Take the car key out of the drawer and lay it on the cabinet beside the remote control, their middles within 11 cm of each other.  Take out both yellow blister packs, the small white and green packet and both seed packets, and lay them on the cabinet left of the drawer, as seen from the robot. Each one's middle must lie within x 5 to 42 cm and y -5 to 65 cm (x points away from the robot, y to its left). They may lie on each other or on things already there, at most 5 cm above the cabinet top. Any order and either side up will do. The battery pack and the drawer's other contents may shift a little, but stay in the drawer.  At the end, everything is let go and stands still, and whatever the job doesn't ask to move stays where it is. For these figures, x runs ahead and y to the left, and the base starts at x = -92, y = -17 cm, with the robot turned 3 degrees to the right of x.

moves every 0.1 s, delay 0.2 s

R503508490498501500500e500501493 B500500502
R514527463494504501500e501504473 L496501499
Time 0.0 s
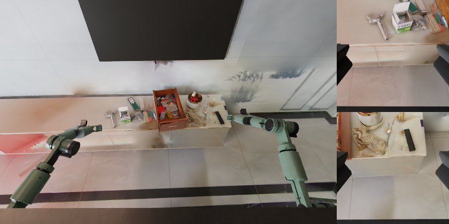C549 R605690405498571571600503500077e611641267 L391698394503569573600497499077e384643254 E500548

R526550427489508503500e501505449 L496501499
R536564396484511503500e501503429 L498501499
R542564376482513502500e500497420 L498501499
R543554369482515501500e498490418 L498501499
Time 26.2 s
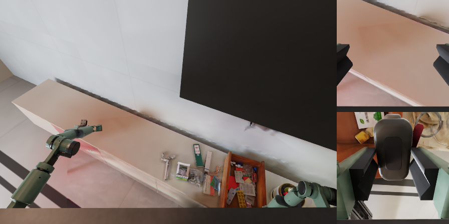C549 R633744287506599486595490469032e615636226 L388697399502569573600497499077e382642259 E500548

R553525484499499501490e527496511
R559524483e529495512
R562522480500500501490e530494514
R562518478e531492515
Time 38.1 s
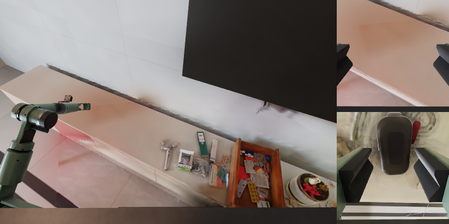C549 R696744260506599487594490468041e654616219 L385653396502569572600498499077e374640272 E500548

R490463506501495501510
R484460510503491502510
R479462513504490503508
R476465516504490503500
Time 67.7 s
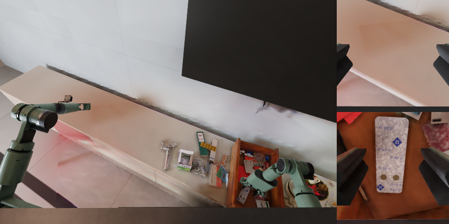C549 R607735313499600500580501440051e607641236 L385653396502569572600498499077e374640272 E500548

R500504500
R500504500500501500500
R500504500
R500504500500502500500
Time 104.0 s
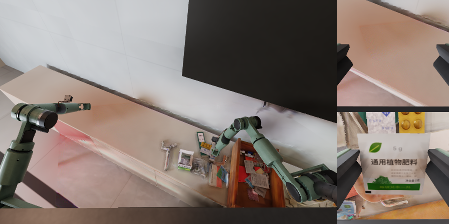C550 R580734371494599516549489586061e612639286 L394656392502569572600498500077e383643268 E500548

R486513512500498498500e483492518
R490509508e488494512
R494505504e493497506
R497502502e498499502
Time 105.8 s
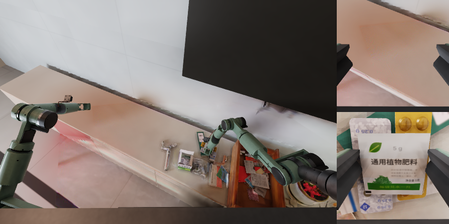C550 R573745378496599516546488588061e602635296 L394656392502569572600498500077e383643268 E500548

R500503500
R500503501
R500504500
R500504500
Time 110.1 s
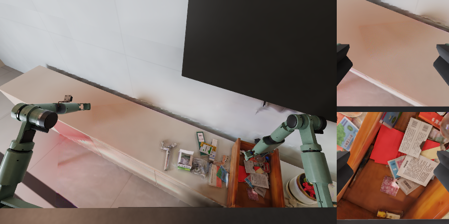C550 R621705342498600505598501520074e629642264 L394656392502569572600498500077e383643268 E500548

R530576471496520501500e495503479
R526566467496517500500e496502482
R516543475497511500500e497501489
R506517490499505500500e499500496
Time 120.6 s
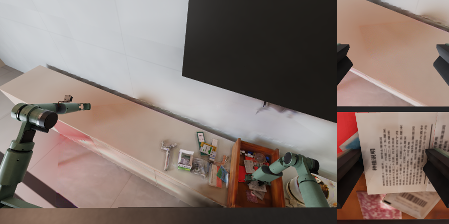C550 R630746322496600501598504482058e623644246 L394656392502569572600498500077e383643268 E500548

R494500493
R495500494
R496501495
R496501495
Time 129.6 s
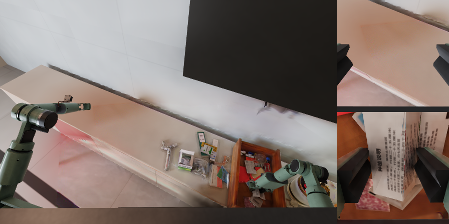C550 R628740311494600500598506482042e623643236 L394656392502569572600498499077e383643268 E500548

R483464523503499497490
R480465527503499497490
R478466529503499497490
R476468530504499497490
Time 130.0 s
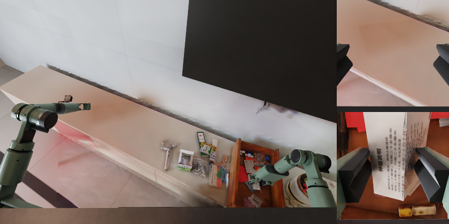C550 R624727316496600502598504482042e622644238 L394656392502569572600498500077e383643268 E500548

R475469531504499498490
R475471532503499498490
R476471533503499497490
R475471533504499497490
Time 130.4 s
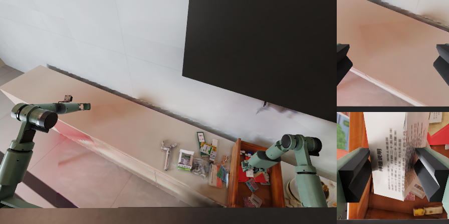C550 R614713330500600507599501483041e616645249 L394656392502569572600498500077e383643268 E500548

R474472533504499497490
R474472533503499497490
R474472534503499498490
R485484520
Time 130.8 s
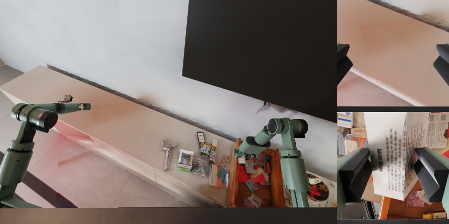C550 R603701344505599512599497484041e610645262 L394656392502569572600498500077e383643268 E500548

R495495506
hold
hold
hold
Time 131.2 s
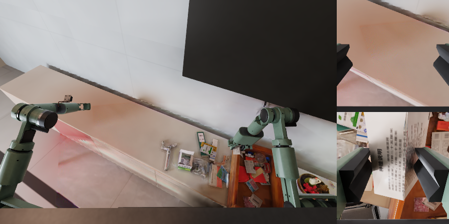C550 R598695351506599515599496485041e606644270 L394656392502569572600498500077e383643268 E500548

R499503503e499500500
R496509510e496499505
R491517519500501500490e493498510
R487525527e490496515
R483531531500501500490e488495519
R480535532e487493521
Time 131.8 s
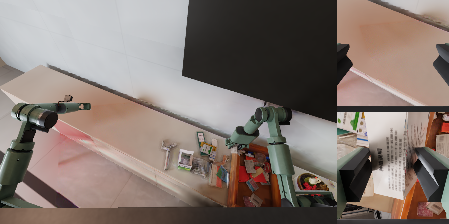C550 R596701356506599514599496484041e603643273 L394656392502569572600498500077e383643268 E500548

R477536531e486492522
R476536528e485491522
R476534524e486491520
R477530519501498500490e487491518
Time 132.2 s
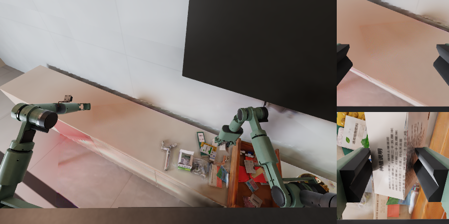C550 R587716368506599513598496483040e598640282 L394656392502569572600498500077e383643268 E500548

R480525514e489492515
R484519509e491494512
R490511506e495496508
R496503503e498498504
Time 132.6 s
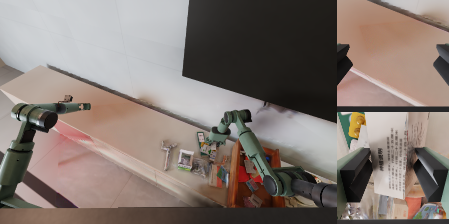C550 R579729375506599514599496484040e593637289 L394656392502569572600498500077e383643268 E500548

hold
hold
hold
hold
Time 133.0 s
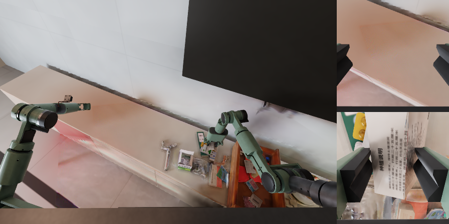C550 R577731376506599514599496484040e592636290 L394656392502569572600498500077e383643268 E500548

R499501500
R498503500
R497503501
R498504500
R498504500
R498503500
R498503500
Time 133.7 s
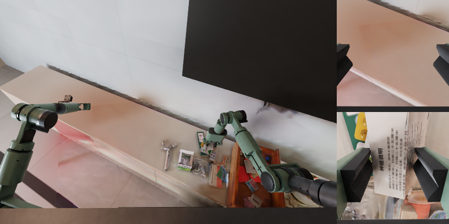C550 R576732376506599514599496484040e592636291 L394656392502569572600498500077e383643268 E500548

R498504500
R498504500
R497503500
R497503501e505499504
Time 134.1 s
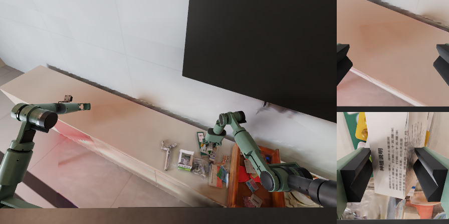C550 R575733376506599514599496484040e591636291 L394656392502569572600498500077e383643268 E500548

R499502501e506500504
R500502501
R499503500
R498503500
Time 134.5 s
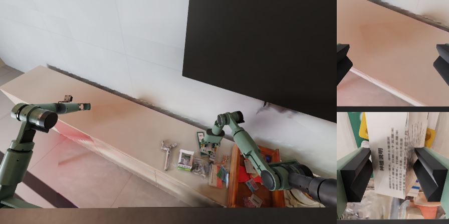C550 R574734376506599514599496485040e592635292 L394656392502569572600498500077e383643268 E500548

R498504500
R498504500
R498503500
R498503500
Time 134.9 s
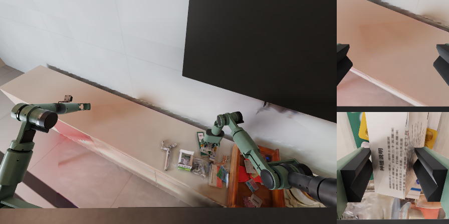C550 R573736377506599514599496485040e592635293 L394656392502569572600498500077e383643268 E500548

R498503501
R497504500
R497504500
R498503500
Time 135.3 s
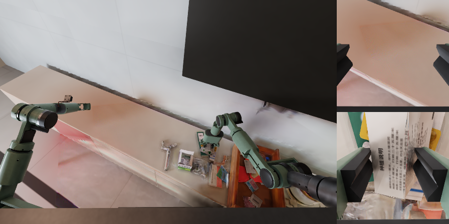C550 R572737377506599514599496484040e591635293 L394656392502569572600498500077e383643268 E500548

R498503501
R498504500
R498503500
R498503500e504499504
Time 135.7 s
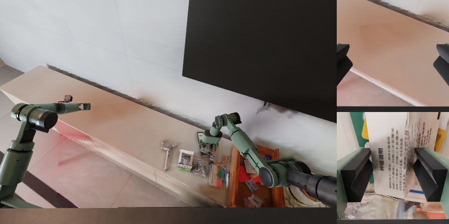C550 R572738377506599514599496484040e591634294 L394656392502569572600498500077e383643268 E500548

R498504500e504499504
R499504500
R498503500
R498503501
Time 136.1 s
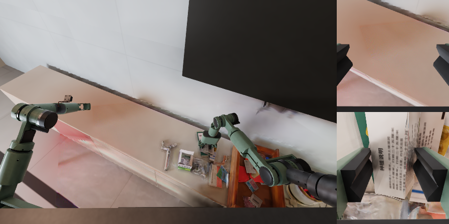C550 R570740377506599514599496485040e591634295 L394656392502569572600498500077e383643268 E500548

R498503501
R498504500
R498504500
R498502500
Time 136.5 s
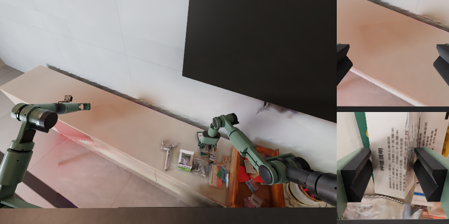C550 R570741377506599514599496485040e591633296 L394656392502569572600498500077e383643268 E500548

R499502500
R500503500
R500504500
R500504500
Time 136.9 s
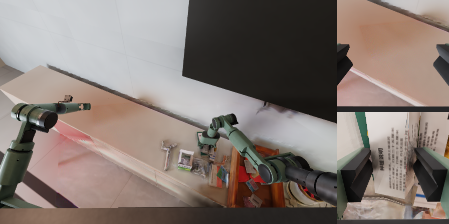C550 R569742377506599514599496485040e590633297 L394656392502569572600498500077e383643268 E500548

R500500500
R500500500
hold
hold
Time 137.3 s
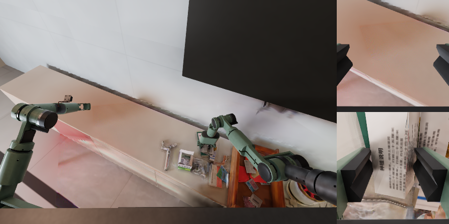C550 R569742378506599515599496485040e590632298 L394656392502569572600498500077e383643268 E500548

R500500499500500500521
R500499500500500500521
R500498500500500500532
R500496500500500500520
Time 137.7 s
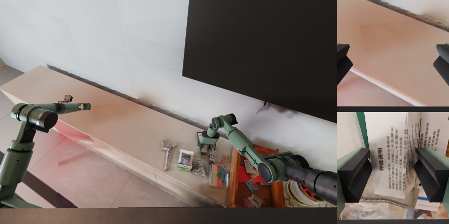C550 R569742378506599515599496485048e590632297 L394656392502569572600498500077e383643268 E500548

R505483498500500500512
R510472495
R521466489502500508500
R530462485504501516500
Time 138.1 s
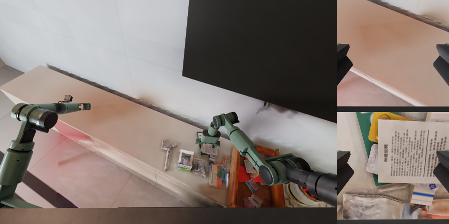C550 R570737378506599515599496485073e592634294 L394656392502569572600498500077e383643268 E500548

R540465480504503518500
R540466480505502519500
R541468480505502519500
R542469480504502519500
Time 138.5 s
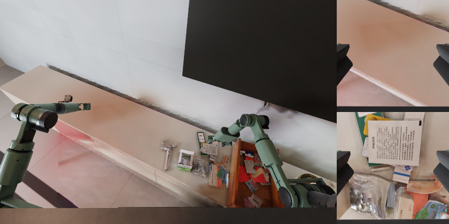C550 R582721372484597521597519484073e607641278 L394656392502569572600498500077e383643268 E500548

R543469480504502518500
R543469480505502518500
R525483488503501511500
R508496496
